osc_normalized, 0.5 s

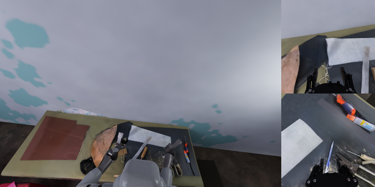R 423 -319 104, 26 -25 -93, -79 -61 -6, 34. L 510 179 182, 79 -21 -57, -26 -97 0, 64. Camera -61 2 1454, 70 1 -71, 3 -100 1

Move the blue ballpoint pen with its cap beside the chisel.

[-0.034, 0.036, -0.130, 0.082, 0.148, -0.324, 0.26, 0.150, 0.318, 0.152, -0.034, -0.137, 0.043, -0.95]
